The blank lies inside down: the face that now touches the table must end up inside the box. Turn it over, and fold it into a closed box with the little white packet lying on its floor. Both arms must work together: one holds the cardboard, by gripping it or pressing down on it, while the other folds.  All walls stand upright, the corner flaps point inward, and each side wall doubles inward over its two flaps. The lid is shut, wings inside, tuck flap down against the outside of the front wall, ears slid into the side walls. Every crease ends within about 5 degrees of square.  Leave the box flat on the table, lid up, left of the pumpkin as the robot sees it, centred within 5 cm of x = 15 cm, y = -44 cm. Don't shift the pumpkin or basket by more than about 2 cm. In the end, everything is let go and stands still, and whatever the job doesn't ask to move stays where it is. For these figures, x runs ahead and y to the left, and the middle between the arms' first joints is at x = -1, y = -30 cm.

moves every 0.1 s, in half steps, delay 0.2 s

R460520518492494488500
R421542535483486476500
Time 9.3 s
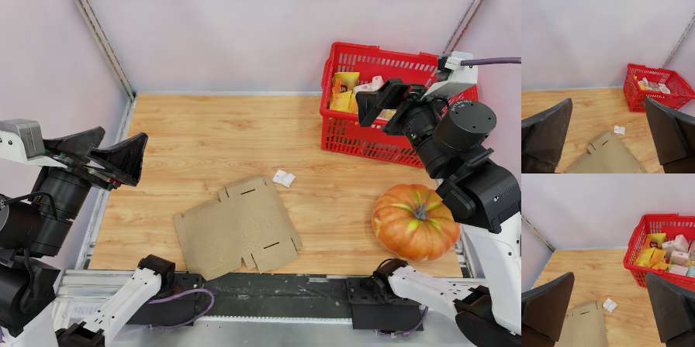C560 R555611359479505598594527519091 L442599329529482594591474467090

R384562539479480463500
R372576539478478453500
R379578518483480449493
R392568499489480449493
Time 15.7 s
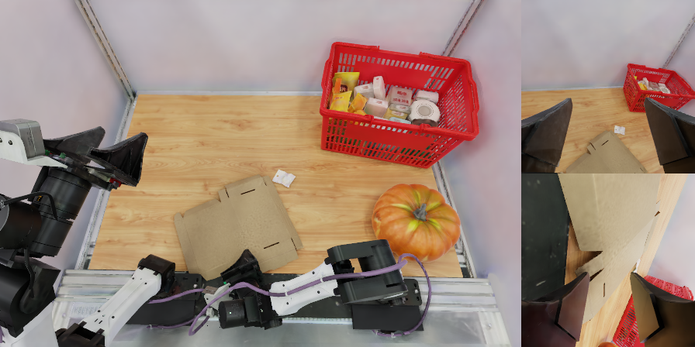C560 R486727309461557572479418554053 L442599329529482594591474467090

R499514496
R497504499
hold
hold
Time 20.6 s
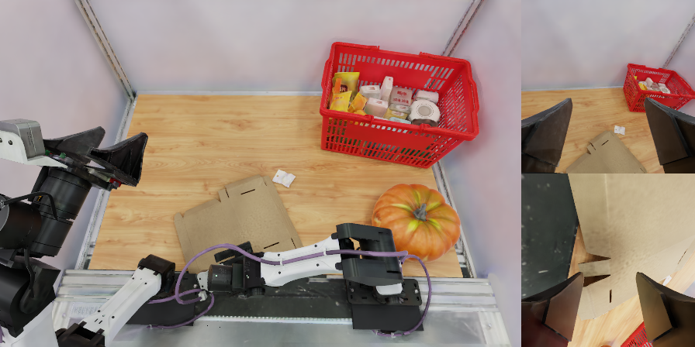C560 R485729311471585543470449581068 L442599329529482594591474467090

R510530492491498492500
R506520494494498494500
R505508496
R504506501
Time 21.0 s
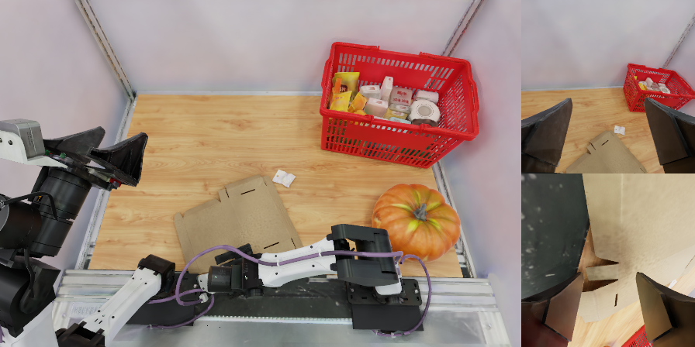C560 R485732310473588540468453582068 L442599329529482594591474467090

R504506501
R504506501
R504504501
R504504501
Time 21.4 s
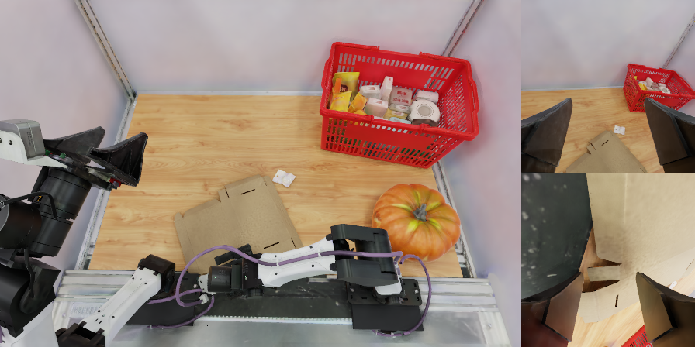C560 R485733309473588540467453582068 L442599329529482594591474467090

R504504501
R504504501
R505504503
R505504503
R504504501
R503504508
R500504513
R499504515
R497504516
R496502514
R496502512
R497496509
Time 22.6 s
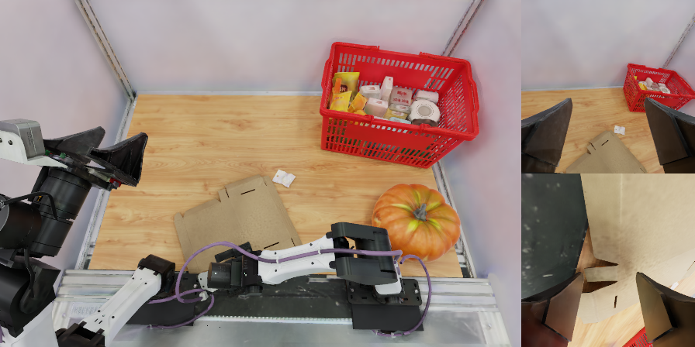C560 R485733311474588538467454583068 L442599329529482594591474467090

R496492508
R496486508
R496480508
R496474506
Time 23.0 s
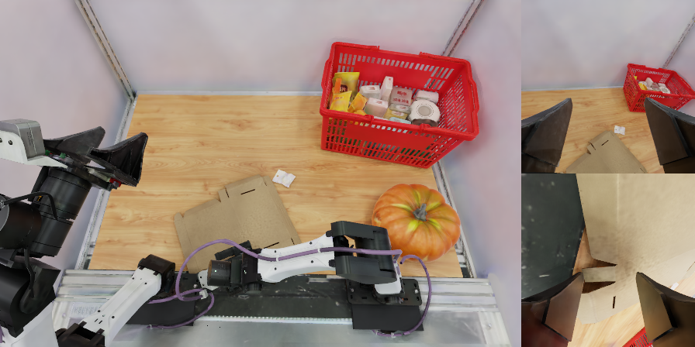C560 R485733311474589538467455583068 L442599329529482594591474467090

R493468504
R487468504506498504500
R482468504504498507500
R480470505504498507500
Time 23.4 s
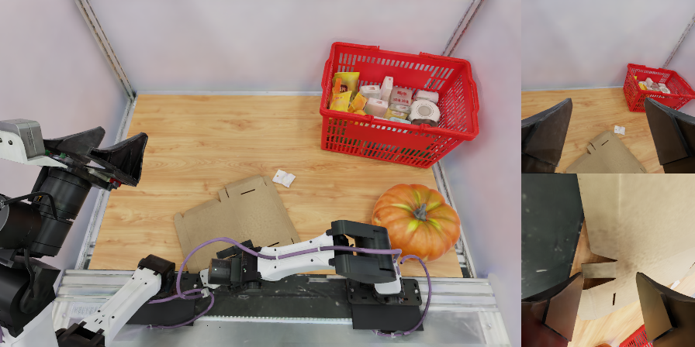C560 R487733312477590538466456583068 L442599329529482594591474467090

R480470505504498507500
R480470503505498509500
R480470503505498509500
R482474502505498509500
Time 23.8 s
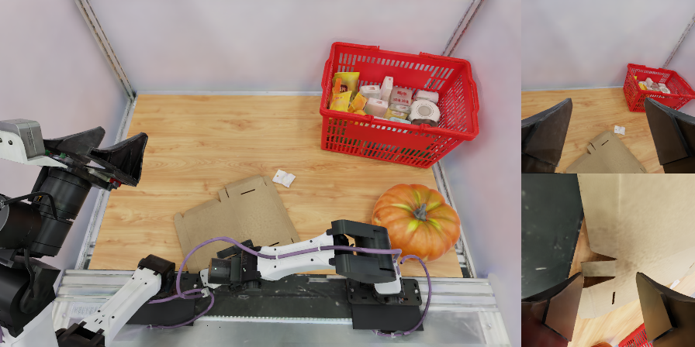C560 R487732312478590538466457583068 L442599329529482594591474467090

R486476503504500507500
R491480503504500505500
R495482504504500505500
R499486503
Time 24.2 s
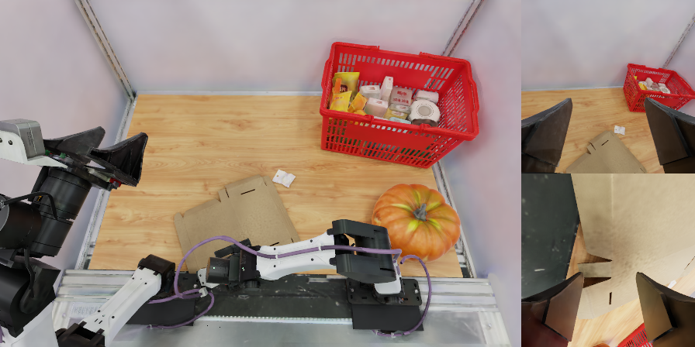C560 R485731312476589538466455583068 L442599329529482594591474467090

R501490502
R503496501
R503502501
R504506499
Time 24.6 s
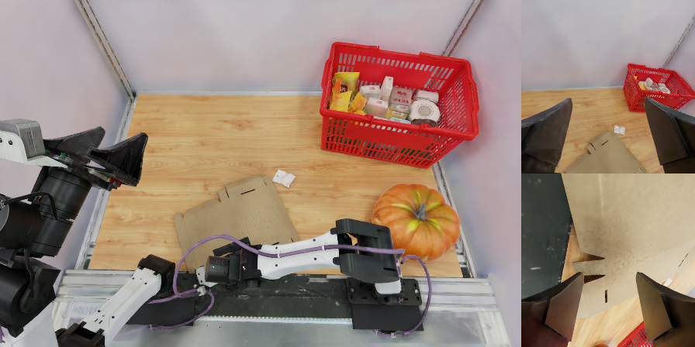C560 R484728313474588539468453582068 L442599329529482594591474467090

R504506499
R504506499
R504506499
R504506499
R504506499
R504506499
R504506499
R502504499
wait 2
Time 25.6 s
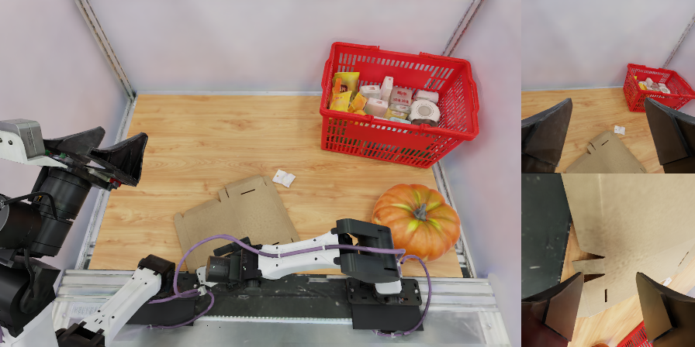C560 R485729313474588539467454582068 L442599329529482594591474467090

hold
R500504500493500498511
R498506501487500494511
R498508501480500492518
R497508499475500489511
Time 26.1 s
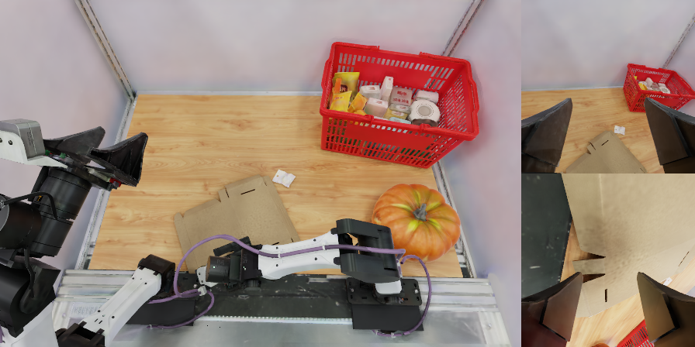C560 R485729313474589539467454583078 L442599329529482594591474467090

R494514500480500492508
R496522495485498492500
R501530491489498493500
R499532492492498494500
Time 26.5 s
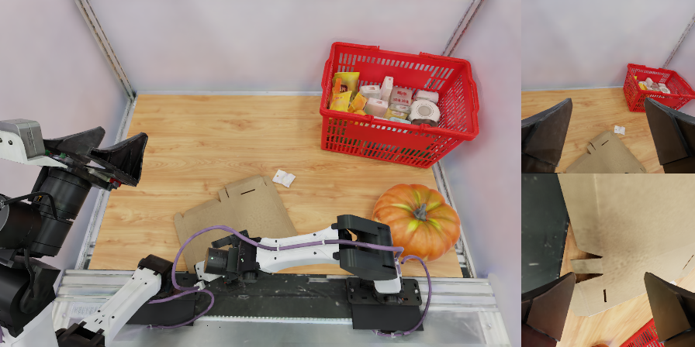C560 R485729314476591533467461586088 L442599329529482594591474467090

R500534494494498494500
R500536494494498496500
R501532496494498496500
R501528496494498496500
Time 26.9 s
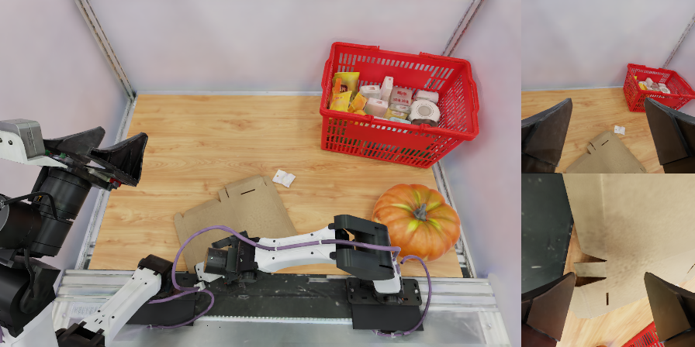C560 R485731313477592532467462586088 L442599329529482594591474467090

R501524496494498496500
R501522496494500496500
R503522495494500496500
R503522495494500496500
